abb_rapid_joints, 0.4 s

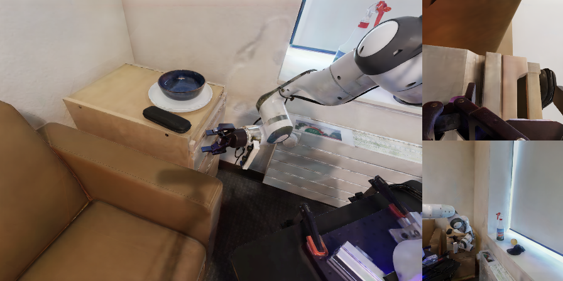R joints -24 93 26 -72 61 100 -74, 561 241 -52, 1 99 13, -10 -13 99, 85. Camera 62 418 470, 66 -27 -70, -33 -94 6
MoveAbsJ [-23.8,93.0,25.5,-72.1,61.2,99.9,-73.8], vmax, fine, tool0;
g_MoveTo 84.8;

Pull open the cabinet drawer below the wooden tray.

MoveAbsJ [-21.5,94.1,22.8,-69.2,63.9,96.6,-74.6], vmax, fine, tool0;
g_MoveTo 84.6;
